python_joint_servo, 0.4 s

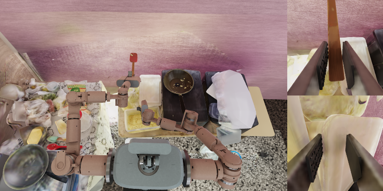R joints -39 110 10 -54 0 69 -12, 551 43 154, 74 9 -66, 66 5 75, 29. L joints -9 82 10 -92 -48 74 -94, 642 126 441, 76 -8 -64, -5 -100 7, 19. Camera -94 19 1506, 48 2 -88, 3 -100 0
right.servo_j([-0.676, 1.928, 0.177, -0.935, 0.004, 1.211, -0.213])
right.gripper.move(0.029)
left.servo_j([-0.165, 1.435, 0.179, -1.612, -0.841, 1.286, -1.637])
left.gripper.move(0.019)

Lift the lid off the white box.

right.servo_j([-0.695, 1.928, 0.203, -0.935, -0.032, 1.207, -0.229])
right.gripper.move(0.000)
left.gripper.move(0.000)
